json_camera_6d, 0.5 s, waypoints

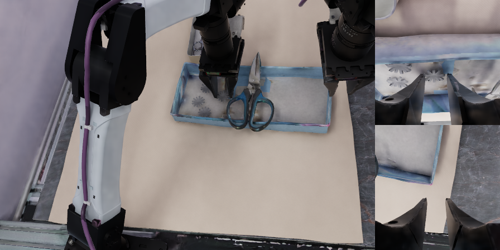R 261 -67 660, 17 23 96, 99 -5 -16, 28. L 78 -76 842, 22 51 83, 95 9 -31, 28. Camera 703, -23 -50 -84
{"right": {"position": [0.261, -0.067, 0.660], "rotation": [-0.005, -0.971, 0.239, 0.986, -0.045, -0.162], "gripper": 0.028}, "left": {"position": [0.078, -0.076, 0.842], "rotation": [0.233, -0.854, 0.466, 0.947, 0.090, -0.310], "gripper": 0.028}}

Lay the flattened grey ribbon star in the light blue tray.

{"right": {"position": [0.261, -0.067, 0.660], "rotation": [-0.005, -0.971, 0.241, 0.986, -0.046, -0.162], "gripper": 0.028}, "left": {"position": [0.073, -0.085, 0.828], "rotation": [0.233, -0.855, 0.463, 0.946, 0.089, -0.311], "gripper": 0.034}}
